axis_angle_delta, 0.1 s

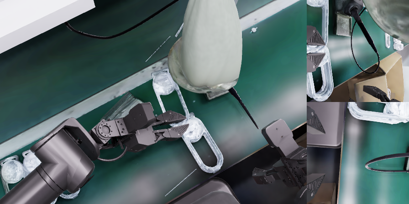R 103 -320 50, 20 -1 -98, 8 -100 2, 81. L 304 -161 95, -12 -80 -58, -99 16 -1, 15. Camera 146 11 1051, 25 -14 -96, -49 -87 0

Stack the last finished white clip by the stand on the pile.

right position: 0.0 0.0 0.0; rotation: 0.84 0.20 -0.50 0.1; gripper: 8.2
left position: -3.4 0.1 -0.1; rotation: 0.02 0.33 0.94 1.7; gripper: 0.0
